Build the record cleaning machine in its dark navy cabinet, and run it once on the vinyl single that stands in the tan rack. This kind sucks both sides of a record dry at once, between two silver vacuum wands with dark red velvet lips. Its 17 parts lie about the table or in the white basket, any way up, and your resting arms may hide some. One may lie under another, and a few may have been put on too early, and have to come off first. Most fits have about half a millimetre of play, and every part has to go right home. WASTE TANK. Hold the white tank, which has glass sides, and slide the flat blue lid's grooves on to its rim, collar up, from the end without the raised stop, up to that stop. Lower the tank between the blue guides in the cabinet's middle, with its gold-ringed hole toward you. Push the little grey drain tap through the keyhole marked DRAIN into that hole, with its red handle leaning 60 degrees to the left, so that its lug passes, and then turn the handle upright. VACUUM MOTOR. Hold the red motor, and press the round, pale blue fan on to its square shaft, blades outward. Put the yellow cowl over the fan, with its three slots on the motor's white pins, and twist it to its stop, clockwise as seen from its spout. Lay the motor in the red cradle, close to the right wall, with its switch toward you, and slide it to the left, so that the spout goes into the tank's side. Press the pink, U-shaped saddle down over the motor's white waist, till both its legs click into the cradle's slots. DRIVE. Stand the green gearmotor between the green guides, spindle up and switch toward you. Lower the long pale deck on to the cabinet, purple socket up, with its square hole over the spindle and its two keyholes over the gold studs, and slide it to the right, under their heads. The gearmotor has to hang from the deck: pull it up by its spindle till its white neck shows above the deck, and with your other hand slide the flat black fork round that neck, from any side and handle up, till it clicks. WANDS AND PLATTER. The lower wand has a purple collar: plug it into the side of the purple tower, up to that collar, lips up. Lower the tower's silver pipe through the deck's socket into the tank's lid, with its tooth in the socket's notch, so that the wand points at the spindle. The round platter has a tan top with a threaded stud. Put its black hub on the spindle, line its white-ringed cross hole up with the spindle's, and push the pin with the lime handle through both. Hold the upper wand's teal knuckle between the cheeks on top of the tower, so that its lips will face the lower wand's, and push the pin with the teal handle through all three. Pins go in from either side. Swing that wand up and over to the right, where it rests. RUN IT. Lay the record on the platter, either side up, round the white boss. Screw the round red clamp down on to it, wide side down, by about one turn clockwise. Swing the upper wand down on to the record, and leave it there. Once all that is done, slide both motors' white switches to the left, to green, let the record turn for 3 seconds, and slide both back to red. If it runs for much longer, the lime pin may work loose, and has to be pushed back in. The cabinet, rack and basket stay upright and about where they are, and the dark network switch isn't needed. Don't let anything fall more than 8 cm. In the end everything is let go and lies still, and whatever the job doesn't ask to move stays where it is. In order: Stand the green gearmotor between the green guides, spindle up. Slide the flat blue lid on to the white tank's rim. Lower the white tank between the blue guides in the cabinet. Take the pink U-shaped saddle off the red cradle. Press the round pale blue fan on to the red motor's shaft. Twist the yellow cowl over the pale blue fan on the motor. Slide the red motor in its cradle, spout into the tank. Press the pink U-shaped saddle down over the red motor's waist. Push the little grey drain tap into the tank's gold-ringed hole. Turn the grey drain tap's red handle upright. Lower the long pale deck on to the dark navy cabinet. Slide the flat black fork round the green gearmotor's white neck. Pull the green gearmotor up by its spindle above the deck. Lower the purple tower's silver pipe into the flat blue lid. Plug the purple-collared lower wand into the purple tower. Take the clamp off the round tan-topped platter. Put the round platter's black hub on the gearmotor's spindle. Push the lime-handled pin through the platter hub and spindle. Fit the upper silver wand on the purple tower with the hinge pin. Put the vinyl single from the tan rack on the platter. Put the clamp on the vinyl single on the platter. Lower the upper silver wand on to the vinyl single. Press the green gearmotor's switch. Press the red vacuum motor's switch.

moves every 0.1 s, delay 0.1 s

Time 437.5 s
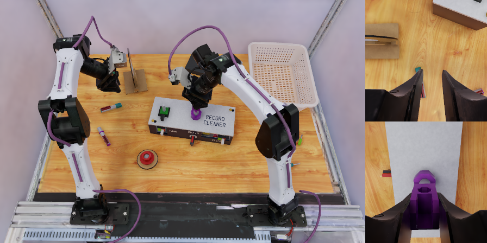C559 R509700389451587508516500599030 L441696405569572512519499402027

R501495499
R501495499
R501495499
R501495499
R501495499
R500496499
R500497499
hold
